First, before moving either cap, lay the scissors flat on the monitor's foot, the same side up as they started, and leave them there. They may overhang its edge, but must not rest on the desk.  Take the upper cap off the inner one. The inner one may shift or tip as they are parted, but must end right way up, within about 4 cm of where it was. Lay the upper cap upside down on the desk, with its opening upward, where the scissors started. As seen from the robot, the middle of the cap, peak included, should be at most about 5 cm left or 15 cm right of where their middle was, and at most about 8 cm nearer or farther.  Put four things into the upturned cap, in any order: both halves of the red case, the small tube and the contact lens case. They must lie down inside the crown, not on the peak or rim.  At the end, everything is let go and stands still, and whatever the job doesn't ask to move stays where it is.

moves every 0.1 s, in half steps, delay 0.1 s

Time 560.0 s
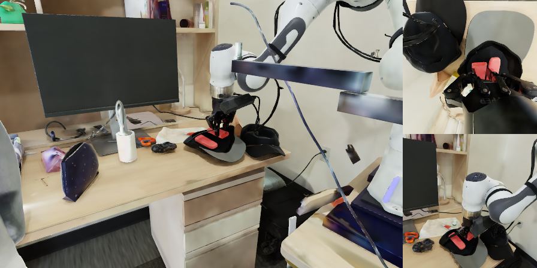C522 R524597493504597522418516444037e613464449

R504538498
R504538498
R507538497498500496514
R509538494498500496510
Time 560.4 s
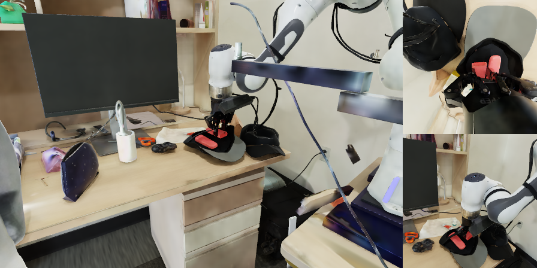C522 R523597494503597523418516444037e612465450

R510538492498500496510
R511536491498500496505
R512536489
R511536488
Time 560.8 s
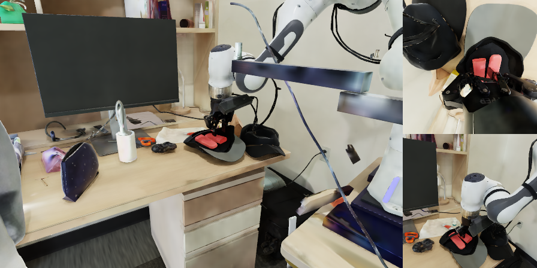C522 R523597495503597523419516444047e612466450

R511534488
R510524490
R506512495
R504500501
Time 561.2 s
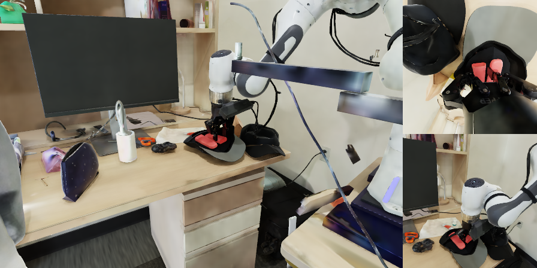C522 R524602493504598522419516444047e612468452

R504492505
R502490504
R502492501
R501494498
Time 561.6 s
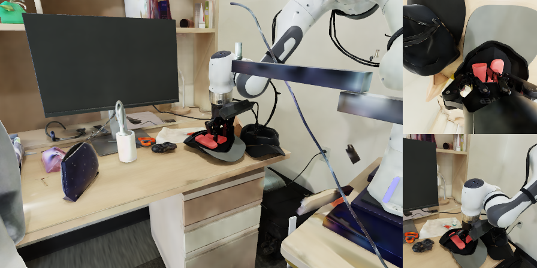C522 R524602494504598522419516444047e612469453

R502494497
R502494497
R501494498
R503496499
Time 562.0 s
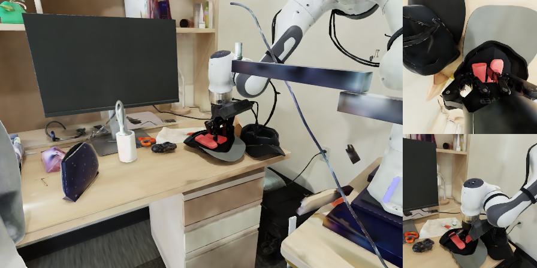C522 R524602493505597522419516444047e612469452

R503496499
R504496501
R504498501
R504498498
R504500498
R504500498
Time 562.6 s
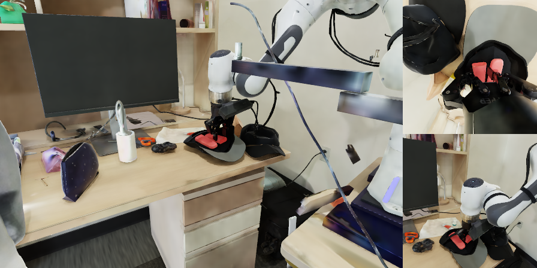C522 R524601494505597522419517444047e612468452

R504500498
R503492495
R503484492
R501462488
R497444486
R487424498
R478412511497494501500
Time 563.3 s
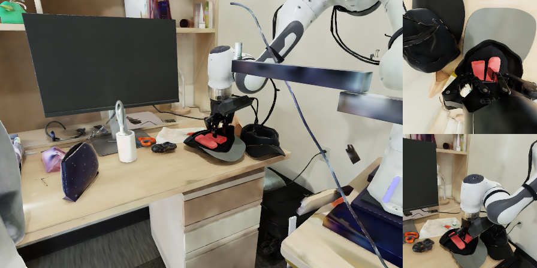C522 R523597493505597522418516445047e613466451

R463426535496488502500
R452444559494484505500
R447464566493484507500
R440492573490482508500e487548537
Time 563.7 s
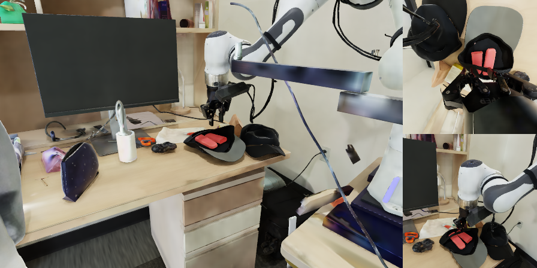C522 R519585497503597523420516442047e613463448

R433514575488480511500e480568550
R425530580485476511500
R438536562488482511500
R437548563489484509500
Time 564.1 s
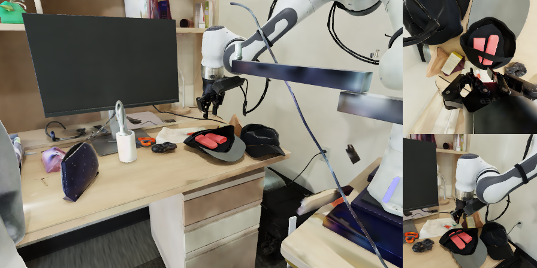C522 R512582507497598521425512435047e613467451

R437558566489484509500
R433562573489482509500
R442556562490486508500
R448560557491488506500
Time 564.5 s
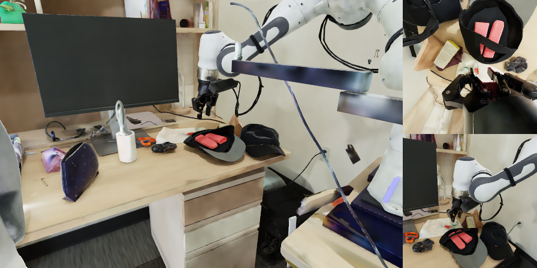C522 R505586514492598518430507429047e610476457

R456558550492490504500
R461556546493490503500
R466554542494492501500
R472550537494494501500
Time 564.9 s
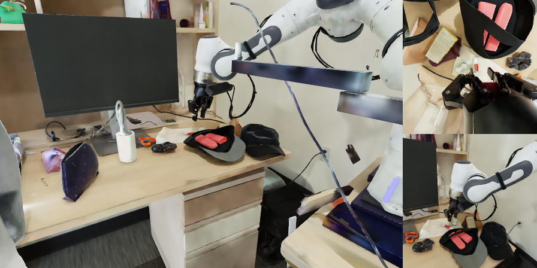C522 R500590520488598515433503426047e608484460

R478548531494494501500
R482544529494496501500
R486544527496496499500
R486544527496496499500
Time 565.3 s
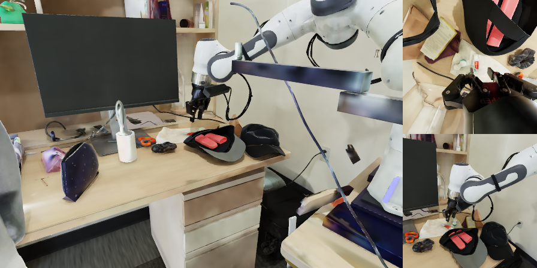C522 R497592523487598514434502425047e605489462

R487544525496496499500
R488544524
R494542520
R497538515
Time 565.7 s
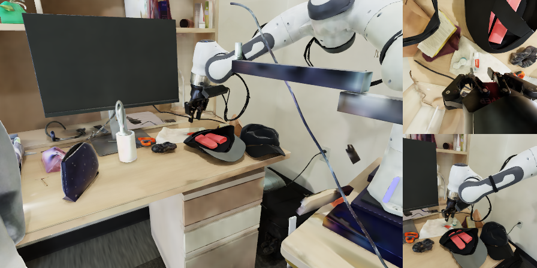C522 R496593525486598513435501424047e604491462

R498536513
R501534513
R502534511
R500530510
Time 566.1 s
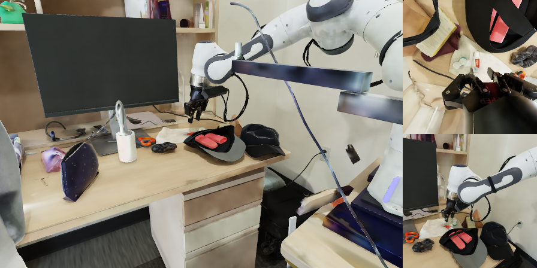C522 R495595526486598513436501424047e603493462

R499522509
R498510506
hold
R502496501
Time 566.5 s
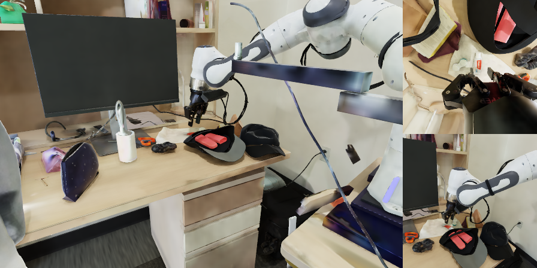C522 R495599527486598512436500423047e602496463

R503494499
R502496497
R502496497
R502496497
R502496497
R502496497
R502496497
R502496497
R504504498
R504510498
R504526498
R504542498
R502558497
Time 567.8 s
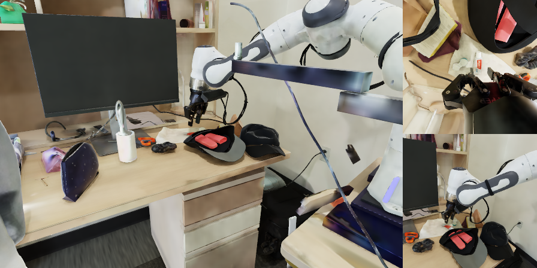C522 R495599527487598512436500423047e601496463

R498570499
R494568501
R488560506
R484546513505500506500
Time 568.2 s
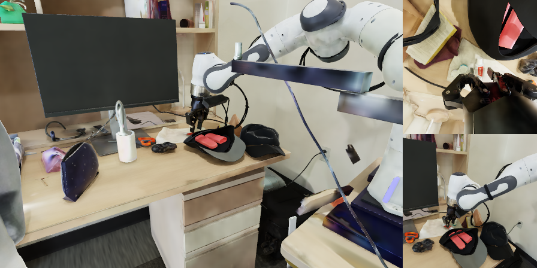C522 R497606525489599510436501423047e601499463

R483536517505500506500
R483526517505500506500
R483520517505500506500
R484518516505500506500
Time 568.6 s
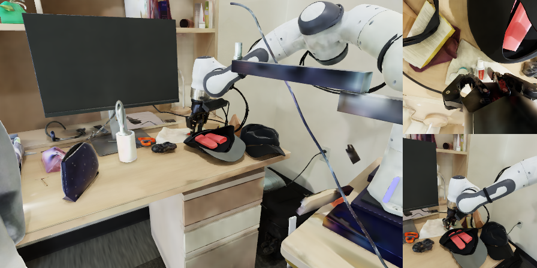C522 R498610525490599509436500423047e600501463

R484516516505500506500
R485516514505500506460
R485516514505500506460
R486516513505500506460
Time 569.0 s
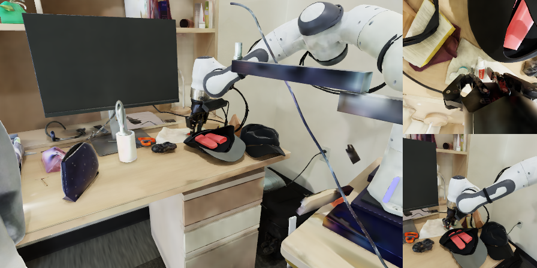C522 R497610526489599510436500423039e600502463

R490514508504500505466
R492508504501502503476
R497508501500502500477
R498508499500502500477
